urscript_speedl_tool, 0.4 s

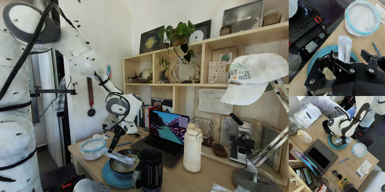R -194 380 640, -46 88 11, 4 -11 99, 88. Camera 500, 0 12 99, 100 1 0

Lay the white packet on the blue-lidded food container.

speedl(in_tool([0.000, 0.000, 0.053, 0.00, 0.00, 0.00]), a=5)
rq_move(1)
